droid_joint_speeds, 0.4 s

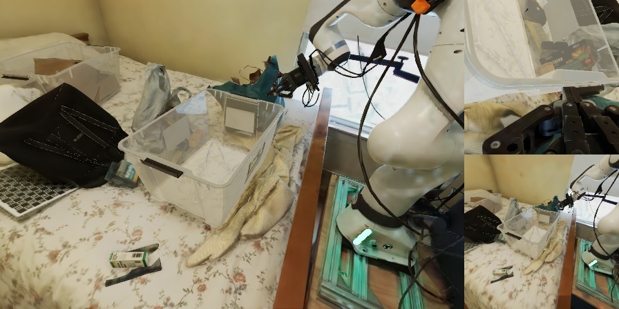R joints -61 18 5 -119 61 109 -1, 469 -341 289, 67 54 -51, 71 -25 66, 1. Camera 225 560 679, 31 -72 -62, -89 -45 7

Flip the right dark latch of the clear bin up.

[-0.01, 0.14, 0.00, 0.02, 0.07, 0.02, -0.01, 0.98]
